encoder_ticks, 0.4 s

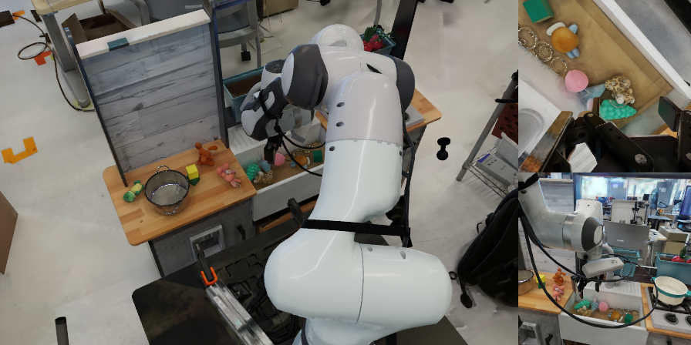R joints -30 59 13 -95 -24 152 -49, 613 -194 50, 1 -2 -100, -73 69 -2, 66. Camera -193 242 1140, 55 -26 -79, -43 -90 0
1701,2715,2191,966,1775,3782,1492,66

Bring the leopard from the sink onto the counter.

1694,2751,2207,1008,1783,3770,1483,65
